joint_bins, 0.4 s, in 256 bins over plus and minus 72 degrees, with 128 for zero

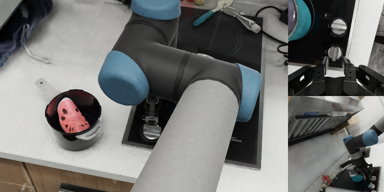R joints -172 -67 88 -110 -90 73, 604 221 77, -1 -1 -100, -91 -42 1, 30. Camera 148 -3 777, 54 29 -79, 48 -88 0

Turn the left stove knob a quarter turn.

128 124 120 140 129 128 163
